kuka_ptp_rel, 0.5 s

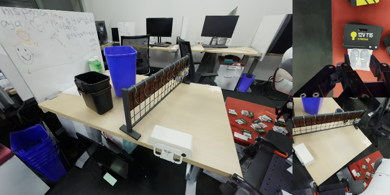R joints -44 87 -45 -74 70 131 -39, 128 -665 -155, 0 0 -100, 94 34 0, 38. Camera 229 513 460, 67 -51 -54, -61 -79 -1

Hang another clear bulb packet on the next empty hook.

PTP_REL {A1 -0.15, A2 0.00, A3 0.01, A4 0.09, A5 0.00, A6 -0.14, A7 -0.17}
GRIP(25.5)
